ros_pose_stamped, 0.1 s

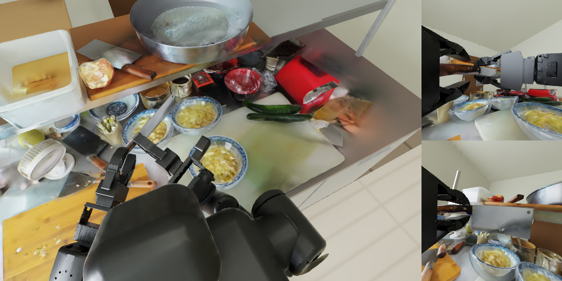R 426 -21 233, 88 46 10, 16 -11 -98, 30. L 406 22 223, 76 -62 19, 16 -10 -98, 57. Camera -20 -46 819, 50 -24 -83, -44 -90 0
right_pose: {position: {x: 0.4258, y: -0.0213, z: 0.2331}, orientation: {x: -0.602, y: 0.298, z: -0.438, w: 0.597}}
right_gripper: {position: 0.0296}
left_pose: {position: {x: 0.4064, y: 0.0224, z: 0.2229}, orientation: {x: -0.266, y: 0.579, z: -0.692, w: 0.338}}
left_gripper: {position: 0.0572}

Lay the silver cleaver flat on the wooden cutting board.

right_pose: {position: {x: 0.4267, y: -0.0227, z: 0.2310}, orientation: {x: -0.603, y: 0.300, z: -0.438, w: 0.595}}
right_gripper: {position: 0.0000}
left_pose: {position: {x: 0.4199, y: 0.0183, z: 0.2276}, orientation: {x: -0.266, y: 0.577, z: -0.695, w: 0.337}}
left_gripper: {position: 0.0167}
